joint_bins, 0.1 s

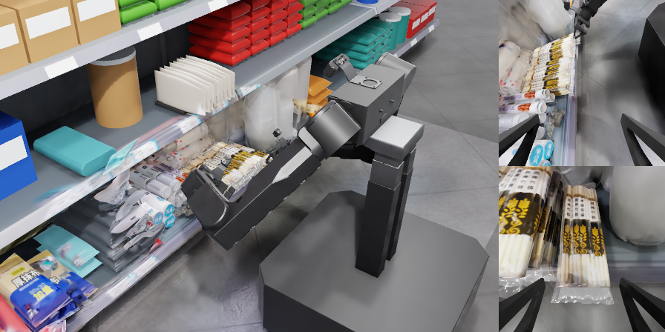R joints -13 18 10 -57 -21 2 16, 620 -324 65, 79 0 -61, 0 -100 0, 87. L joints 34 -47 -50 87 12 -51 3, 524 159 248, 20 -79 -57, -94 1 -34, 96. Torso joints 272. Base. Camera -408 1289 1325, 48 -67 -56, -81 -58 0

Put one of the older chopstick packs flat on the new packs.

123 127 129 137 129 130 124 222 128 128 128 128 128 128 128 246 128 128 128 128
